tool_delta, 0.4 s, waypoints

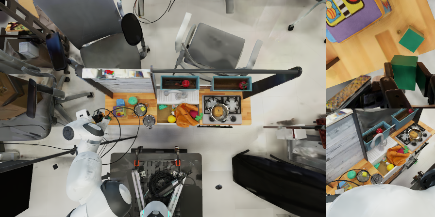R -416 1075 49, 9 96 26, -44 27 -86, 31. Camera 1308, 0 99 10, 100 0 0

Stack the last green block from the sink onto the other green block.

R499506507499502500469
